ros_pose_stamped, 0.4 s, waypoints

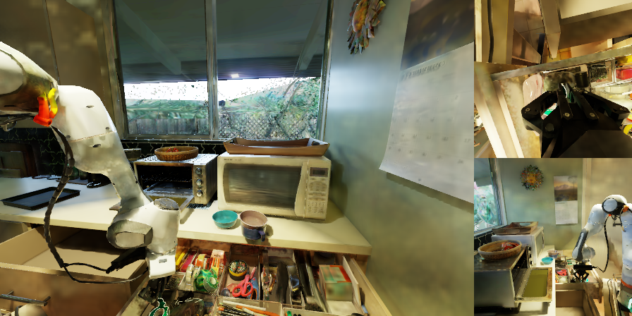R 321 -113 129, -7 17 -98, 99 16 -4, 15. Camera 25 -580 689, 86 48 -19, 49 -87 0
pose: {position: {x: 0.3206, y: -0.1126, z: 0.1290}, orientation: {x: -0.646, y: -0.758, z: -0.040, w: 0.081}}
gripper: {position: 0.0153}

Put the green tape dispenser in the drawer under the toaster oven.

pose: {position: {x: 0.3150, y: -0.1064, z: 0.1541}, orientation: {x: -0.648, y: -0.755, z: -0.042, w: 0.085}}
gripper: {position: 0.0000}
